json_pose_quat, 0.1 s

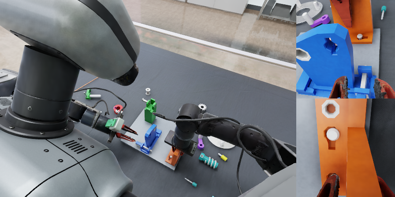R 305 -154 58, 1 1 -100, 0 -100 -1, 22. L 259 16 98, 24 -90 -36, -96 -17 -22, 20. Camera 4 -197 696, 57 33 -76, 50 -87 0
{"right": {"position": [0.305, -0.154, 0.058], "rotation": [0.003, -1.000, 0.002, -0.003], "gripper": 0.022}, "left": {"position": [0.259, 0.016, 0.098], "rotation": [0.287, 0.591, -0.577, 0.485], "gripper": 0.020}}

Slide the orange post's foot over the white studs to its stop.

{"right": {"position": [0.305, -0.158, 0.076], "rotation": [-0.002, -1.000, 0.005, -0.001], "gripper": 0.021}, "left": {"rotation": [0.286, 0.591, -0.577, 0.486], "gripper": 0.019}}
